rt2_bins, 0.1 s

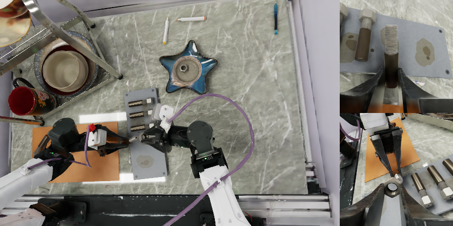R 289 -39 143, 9 99 -7, 92 -11 -37, 25. L 263 59 47, 8 -94 -33, -95 -18 26, 20. Camera 304 -194 707, 10 15 -98, 3 -99 -14

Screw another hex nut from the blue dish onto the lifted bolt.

0 128 129 127 128 128 128 255 129 127 128 128 128 128 255
